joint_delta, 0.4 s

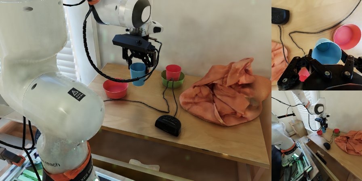R joints -13 2 13 -139 1 143 5, 491 1 149, 0 1 -100, 11 99 1, 78. Camera -248 -289 630, 74 31 -60, 38 -93 0

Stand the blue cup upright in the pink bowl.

R549494540498488496521460
